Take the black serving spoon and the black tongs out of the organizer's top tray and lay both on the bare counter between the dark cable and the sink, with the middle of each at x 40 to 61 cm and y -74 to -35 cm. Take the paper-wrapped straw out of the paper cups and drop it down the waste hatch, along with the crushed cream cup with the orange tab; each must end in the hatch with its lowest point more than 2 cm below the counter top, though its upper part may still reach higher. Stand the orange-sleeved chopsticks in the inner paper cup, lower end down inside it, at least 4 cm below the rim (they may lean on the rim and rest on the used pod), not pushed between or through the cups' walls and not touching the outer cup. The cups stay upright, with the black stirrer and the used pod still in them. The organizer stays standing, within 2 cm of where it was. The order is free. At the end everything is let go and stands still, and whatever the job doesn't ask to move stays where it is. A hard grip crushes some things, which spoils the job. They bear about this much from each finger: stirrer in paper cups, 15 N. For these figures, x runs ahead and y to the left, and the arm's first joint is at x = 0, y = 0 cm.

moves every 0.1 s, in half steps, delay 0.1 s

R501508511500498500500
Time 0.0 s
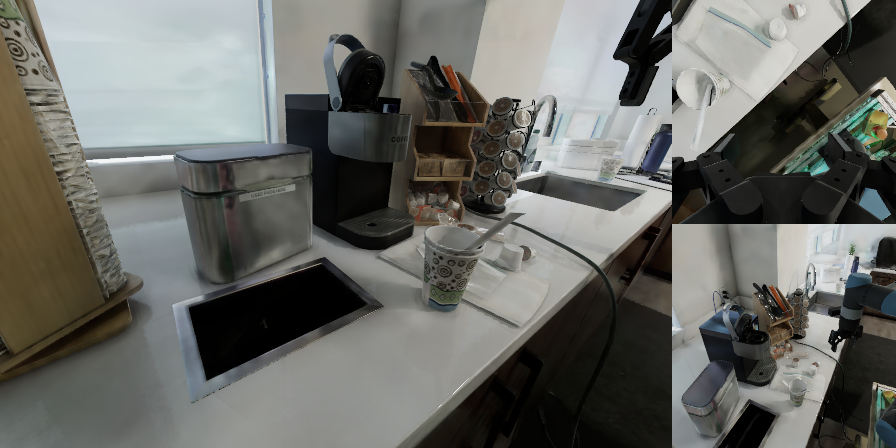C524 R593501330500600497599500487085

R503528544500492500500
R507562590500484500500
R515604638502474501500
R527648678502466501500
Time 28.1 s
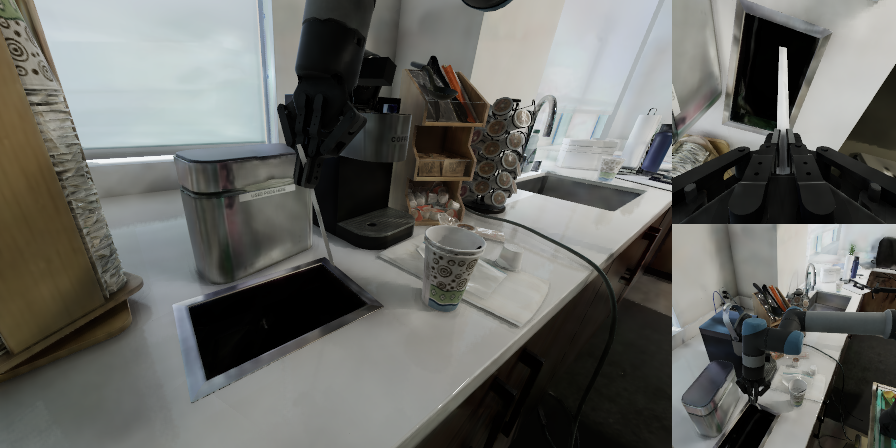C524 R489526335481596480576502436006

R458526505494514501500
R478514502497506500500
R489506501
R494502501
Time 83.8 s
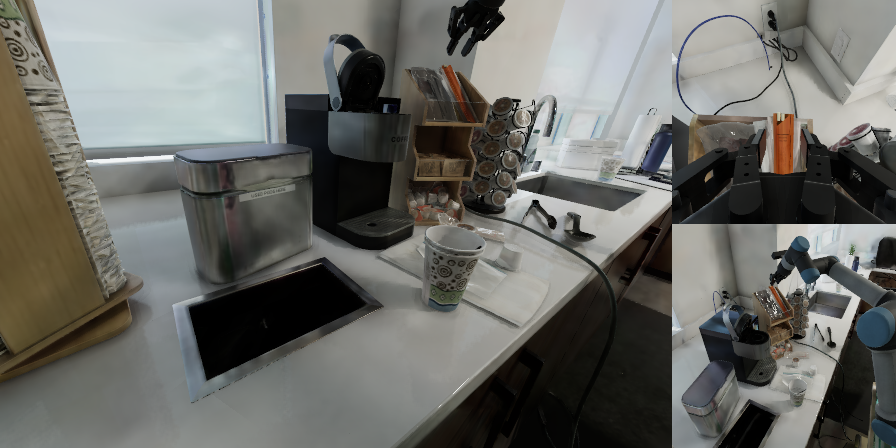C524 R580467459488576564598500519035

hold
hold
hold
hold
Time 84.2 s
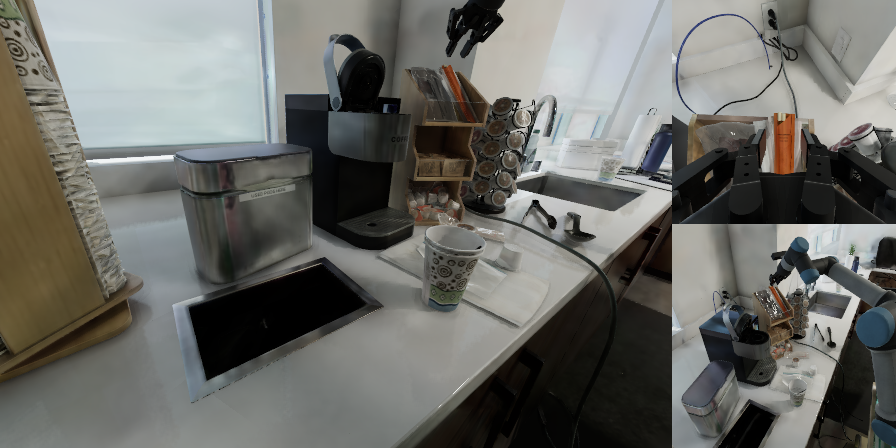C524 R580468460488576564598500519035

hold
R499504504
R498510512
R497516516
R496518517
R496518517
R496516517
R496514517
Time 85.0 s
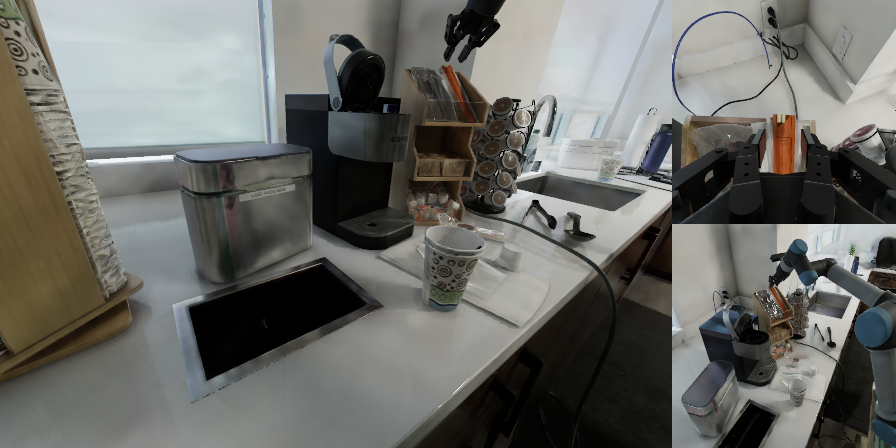C524 R579471462488576564598500519035

R496514515
R496512515
R496510512
R496508512
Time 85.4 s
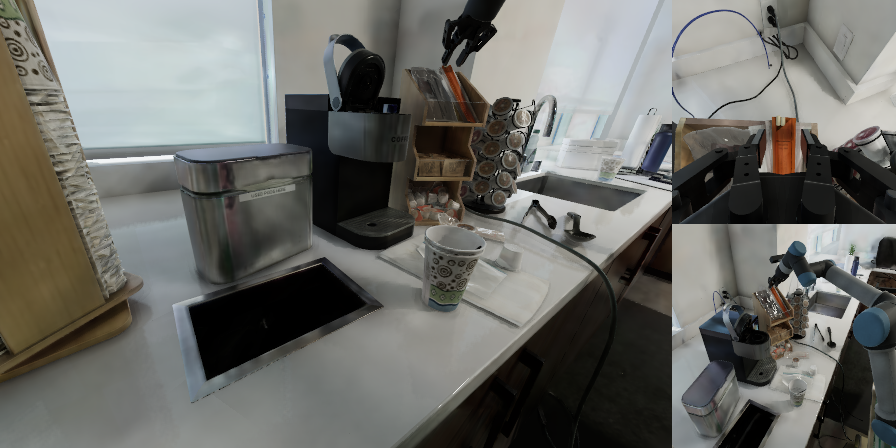C524 R579473463488576564598500519035

R497508510
R497506510
R498506509
R498504509
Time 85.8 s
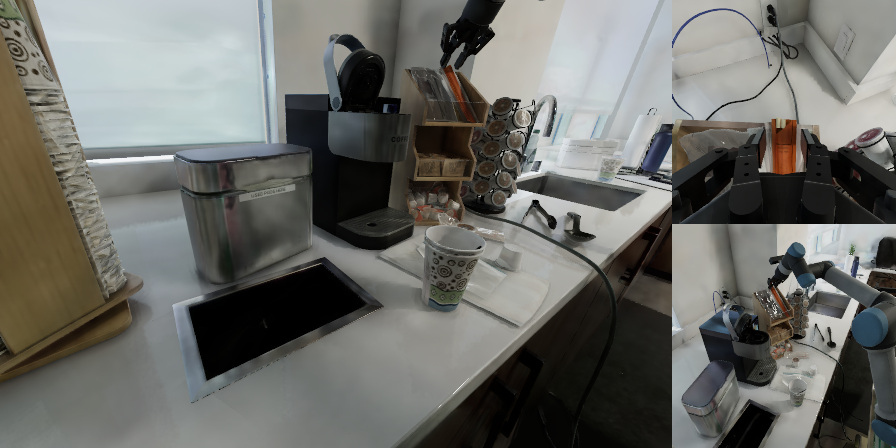C524 R579474465488576564598500519035

R497504507
R497502507
R497502507
R498502506
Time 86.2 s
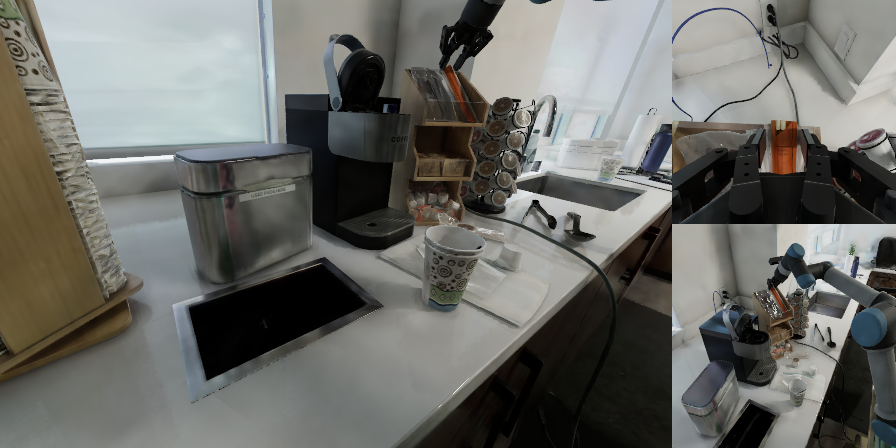C524 R579475465488576564598500519035

R498502506
R498502506
R498502506
R498502506
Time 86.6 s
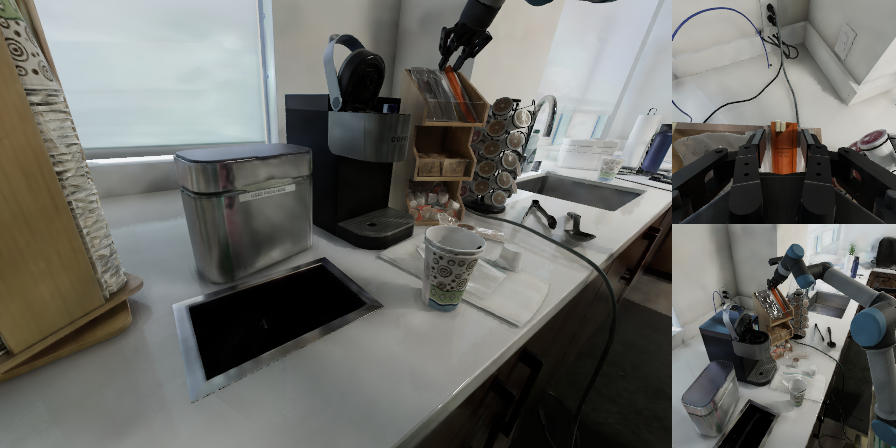C524 R578476466488576564598500519035

R497502507
R498502506
R498500506
R497500503
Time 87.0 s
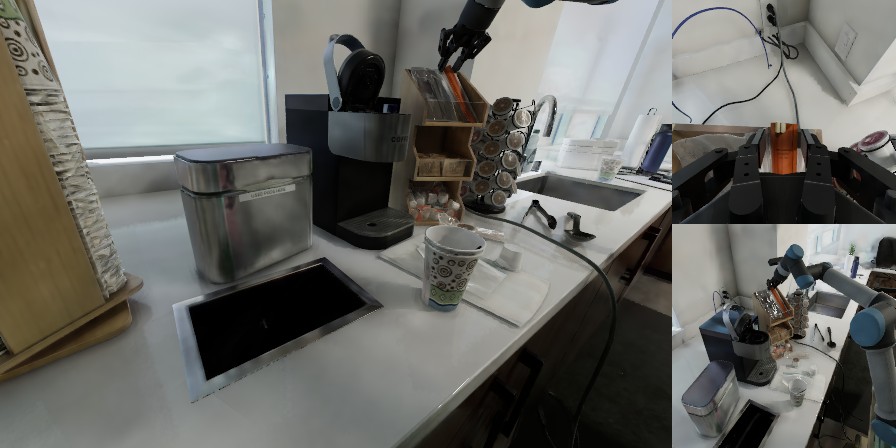C524 R578476467488576564598500519035

hold
hold
hold
hold
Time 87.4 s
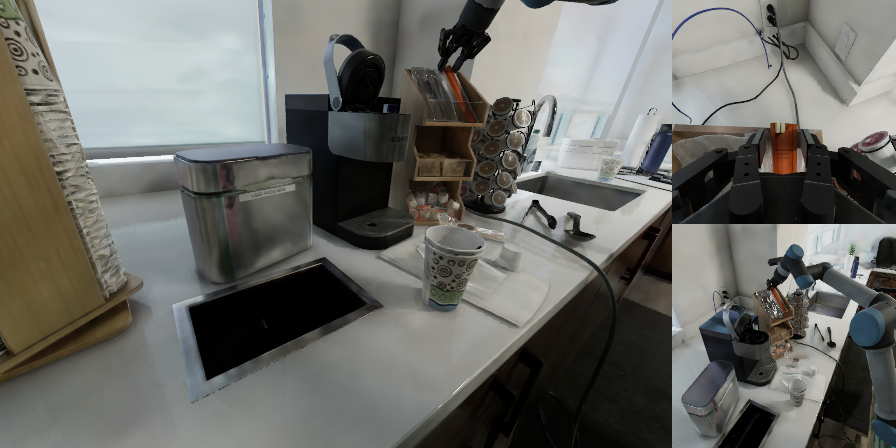C524 R578476467488576564598500519035

hold
R499500502500500500483
R500500500500500500483
R500500500500500500483
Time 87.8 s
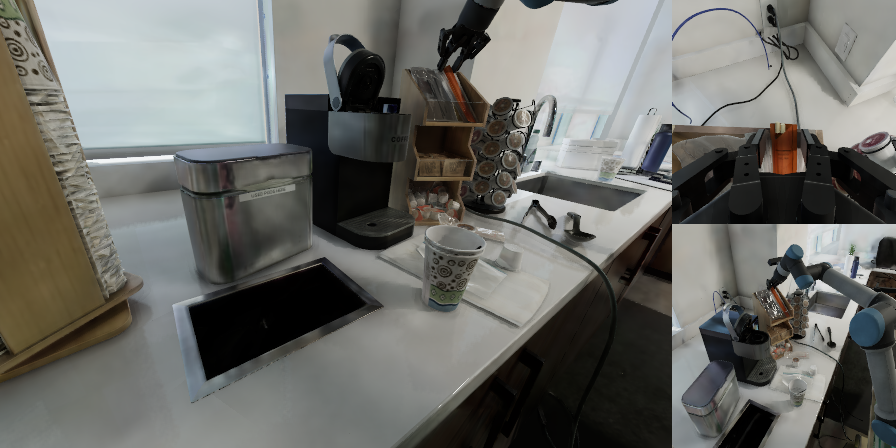C524 R578476467488576564598500519034

hold
hold
hold
hold
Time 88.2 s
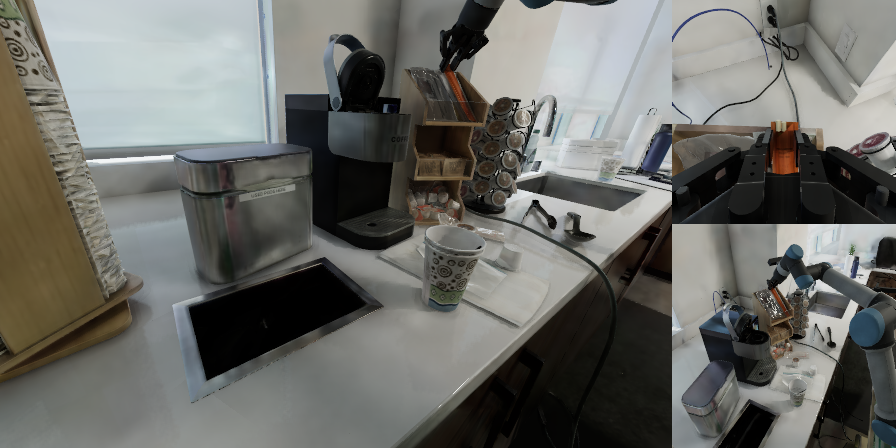C524 R578476467488576564598500519019

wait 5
R501490498
R503478497
R501466496
R501456496
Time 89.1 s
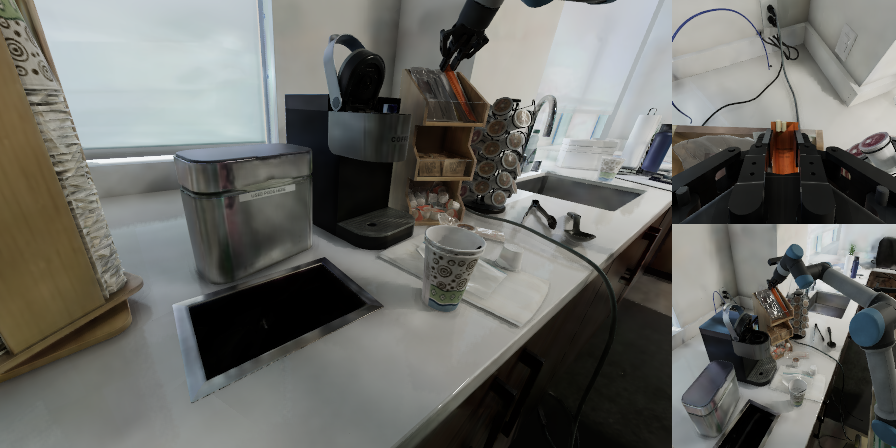C524 R578476467488576564598500519019

R502450494
R501454496
R501452496
R501452496
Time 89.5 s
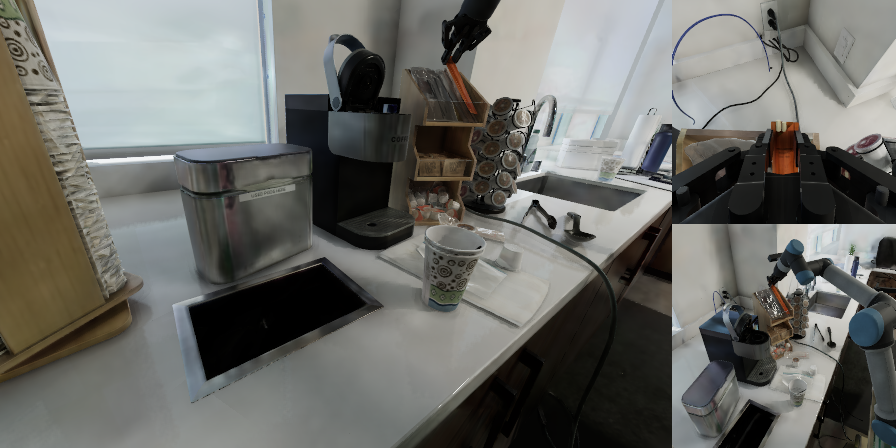C524 R578471466488576564598500519019

R502448494
R502446494
R502446494
R502452494
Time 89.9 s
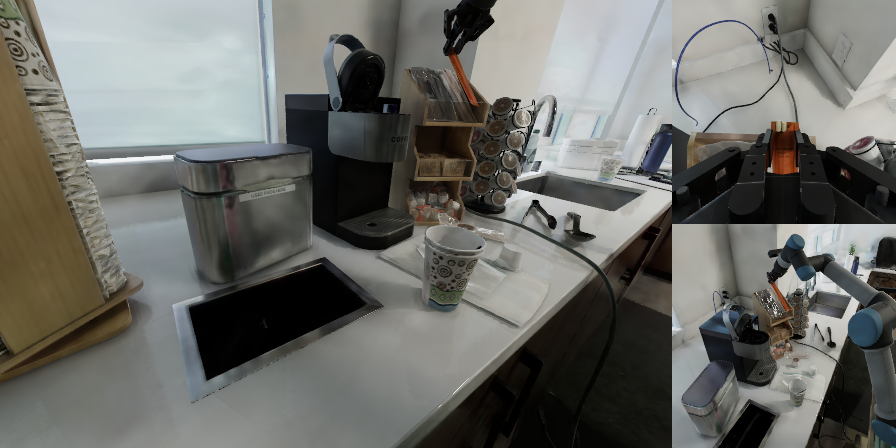C524 R578466466488576564598500519019

R503464497
R501476498
R503484500
R502490501
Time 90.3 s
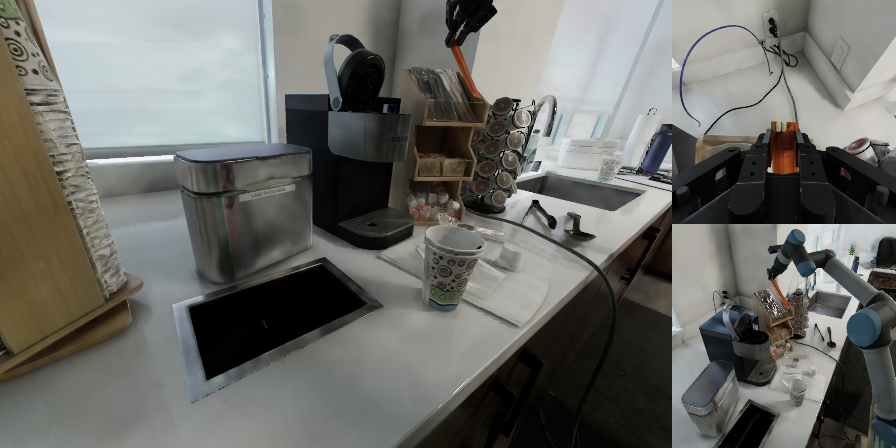C524 R578461465488576564598500519019

R502492501
R502494501
R502496501
hold
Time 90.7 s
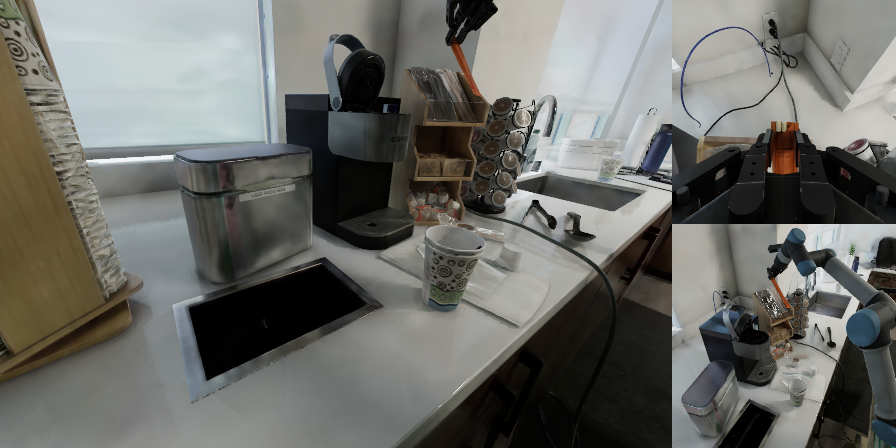C524 R578460465488576564598500519019

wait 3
R497498495502498501500
R487488484506494505500
R473470466511490509500
R457448442519484515500
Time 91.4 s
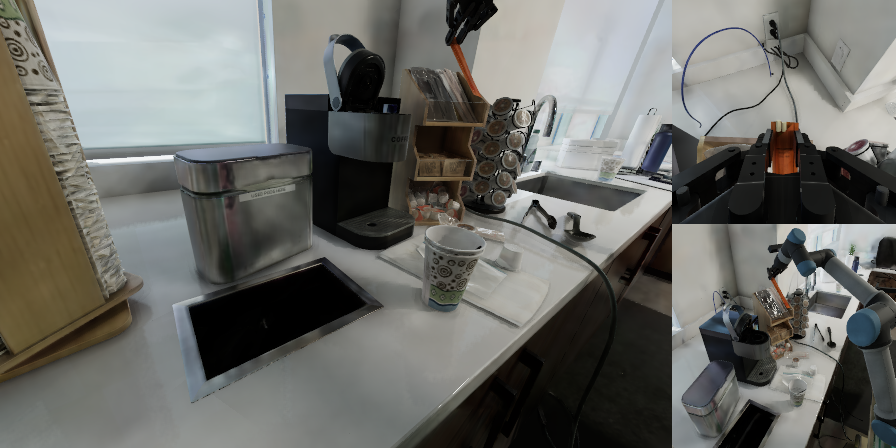C524 R578460465487576564598500520019

R441430414525478520500
R427416383532472523500
R417410354537466527500
R411410326542460528500
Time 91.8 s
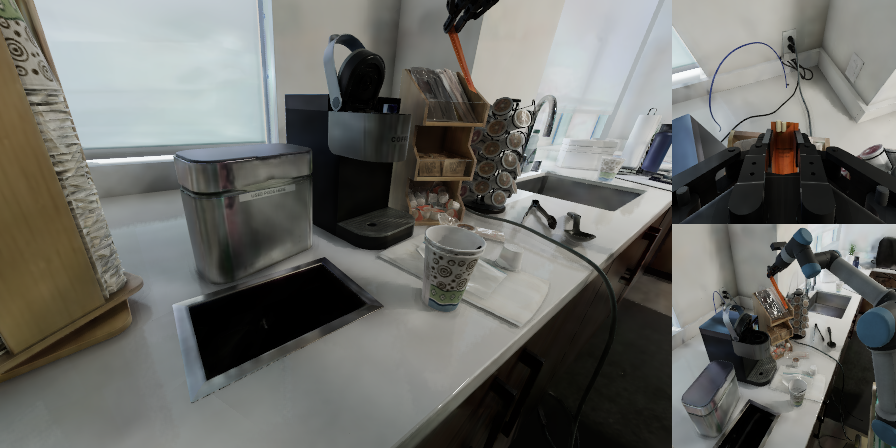C524 R572454457476568569596506528019

R410414302544458528500
R414424285546456526500
R421436275544456525500
R430450277542460521500
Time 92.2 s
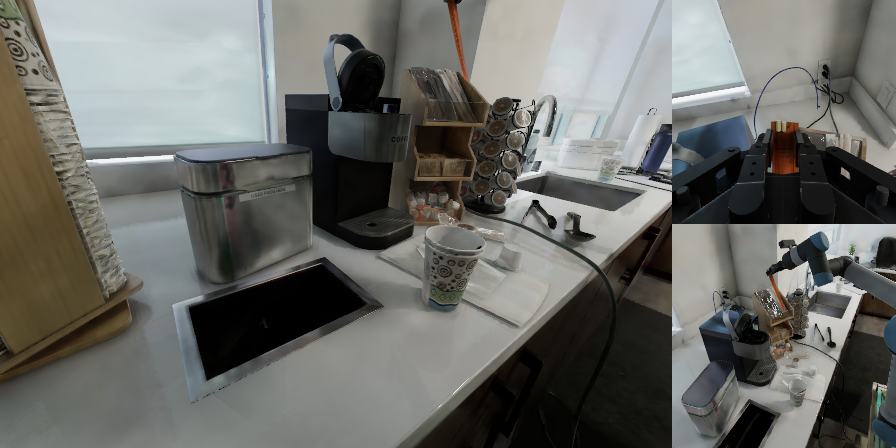C524 R563445439459554574590510543019

R439464292537464517500
R452476320532470515500
R465484362522476510500
R475490406515484507500
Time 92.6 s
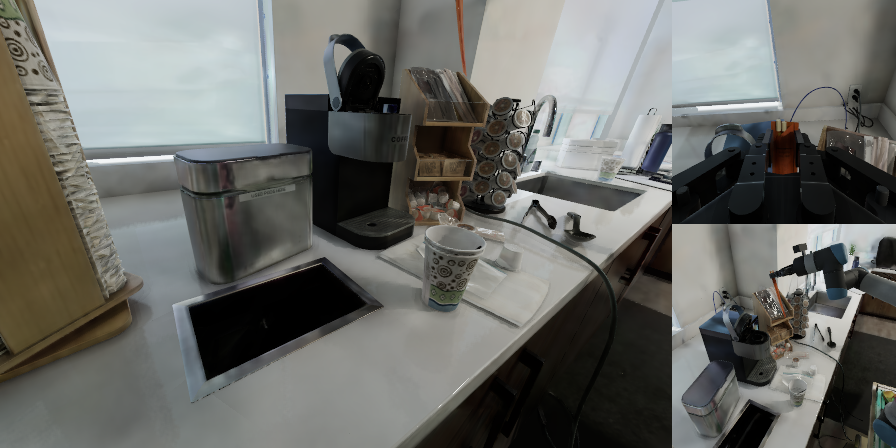C524 R554439412442536573580509559019

R485494442510490503500
R492496465506494502500
R493496479
R496496486
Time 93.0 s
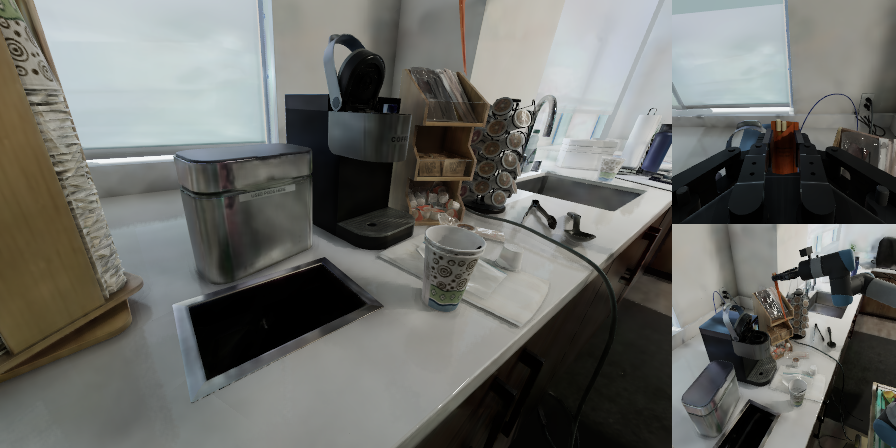C524 R552439404438532572577507564019

R498496490
R498496493
R499496494
R500498497
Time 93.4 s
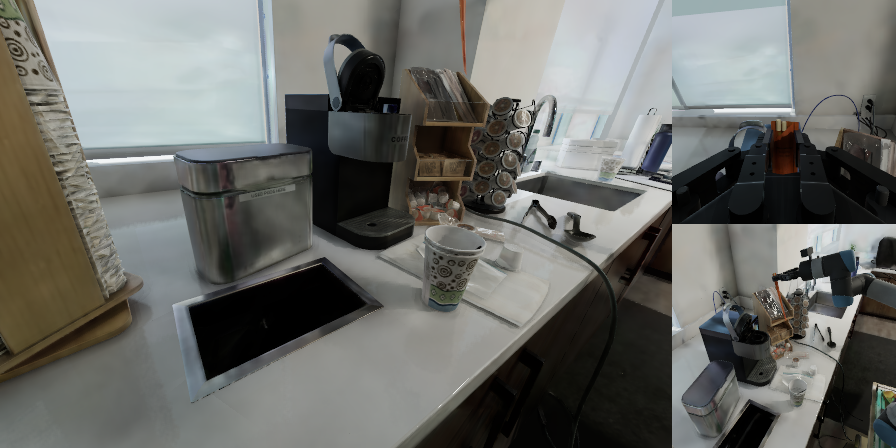C524 R552439403437531571576507564019

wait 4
R498506499
R492522491502498501500
R483546476505494504500
R473574458508488506500
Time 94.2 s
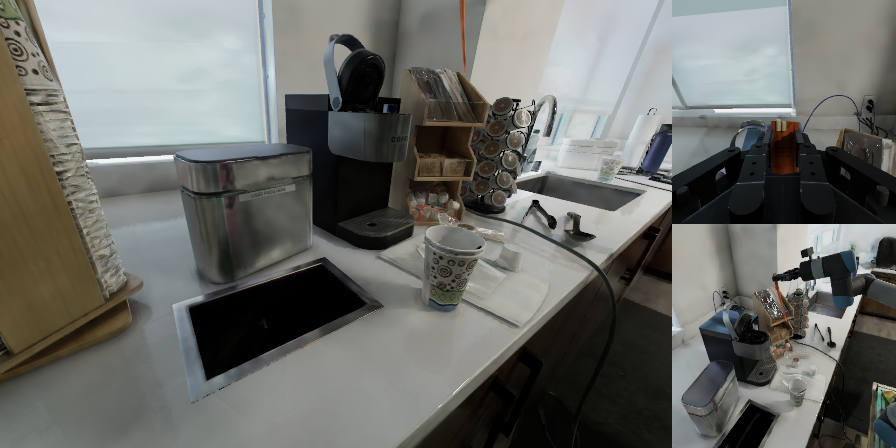C524 R552439402437530571576507565019

R466602434512484507500
R458626408514478508500
R456646383515476510500
R456660357517472511500
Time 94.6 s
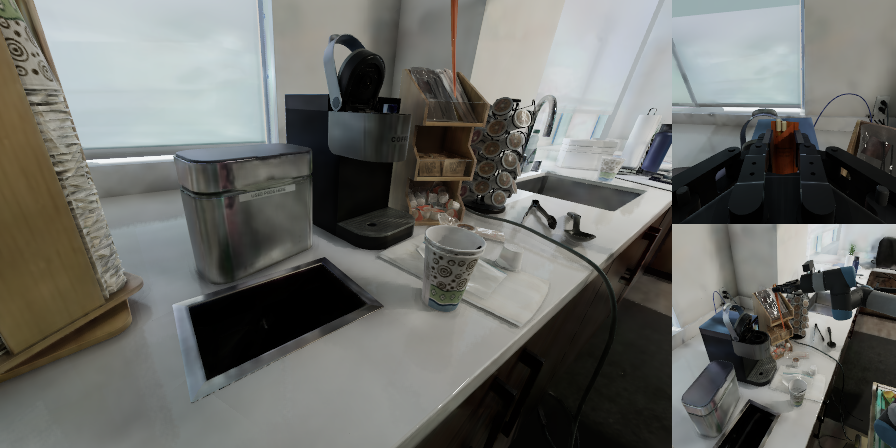C524 R548450395432526568572506569019

R459666334518472512500
R464666315518470512500
R470658304517472511500
R478646303517474511500
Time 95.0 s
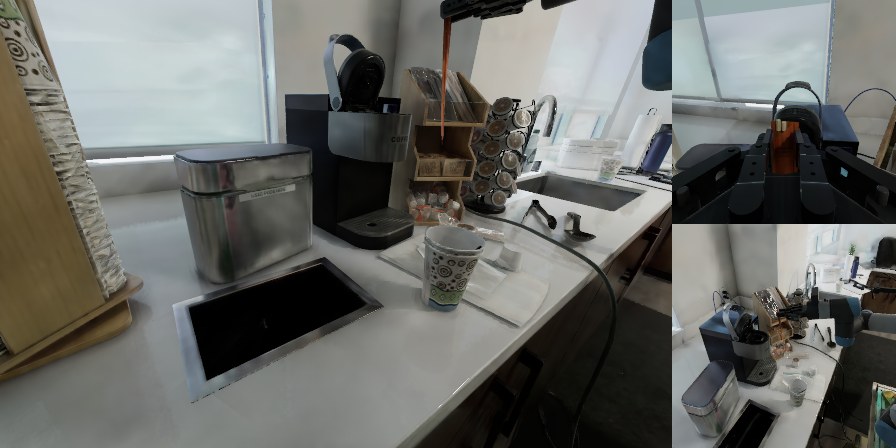C524 R543470377423517562563504578019

R484626315514476508500
R489604340512480507500
R493574377509484505500
R497548418506490502500
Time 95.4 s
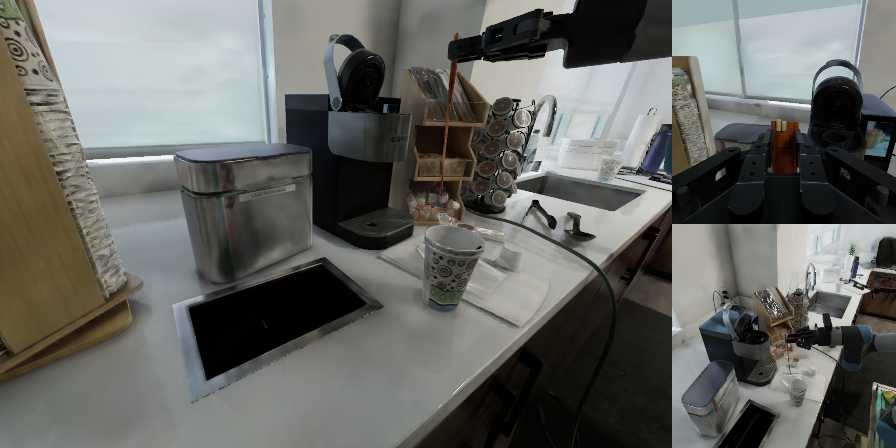C524 R540486355417511554555501584019

R499528453504494501500
R500514474
R500506487
R499502494
